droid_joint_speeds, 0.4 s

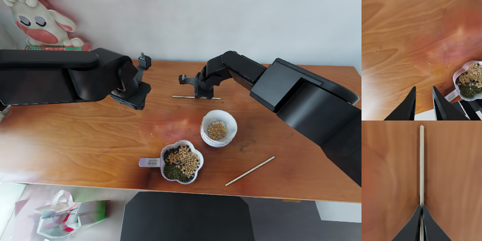R joints -53 9 61 -41 -18 53 40, 647 -46 15, 12 27 -96, 99 -6 11, 3. L joints 71 -41 -97 116 82 51 -64, 496 153 168, 13 -6 -99, -43 -90 0, 23. Torso joints 140. Base. Camera 216 24 567, 49 0 -87, -1 -100 0

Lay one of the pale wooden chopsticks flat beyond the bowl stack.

[-0.01, -0.03, 0.02, 0.04, 0.01, 0.00, -0.01, 1.00, 0.00, 0.00, 0.00, 0.00, 0.00, 0.00, 0.00, 0.76, 0.000, 0.000, 0.000, 0.000]
